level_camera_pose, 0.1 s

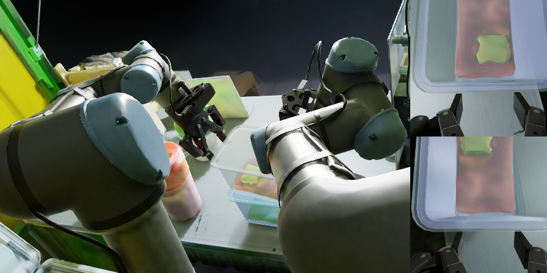R 23 669 663, -32 93 20, 52 0 86, 61. L -181 665 786, 36 91 -21, -51 0 -86, 60. Camera 866, -20 60 77, 95 32 0
R506667416468593520552500586061 L455666446536591479449500414060

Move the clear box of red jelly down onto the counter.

R505668416466592520552500586060 L455667446537590478449500414060
